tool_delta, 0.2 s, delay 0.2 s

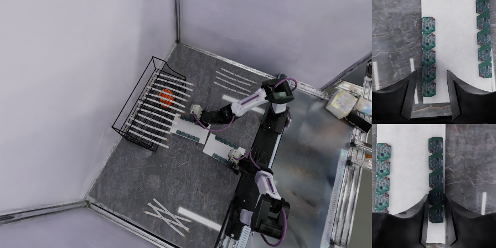R 69 1110 375, -71 65 25, 32 -1 95, 23. L 251 1114 138, -66 65 37, 49 0 87, 49. Camera 1142, 1 95 31, 100 -1 0

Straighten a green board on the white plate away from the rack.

R495502502501499501477 L496495502500500501499
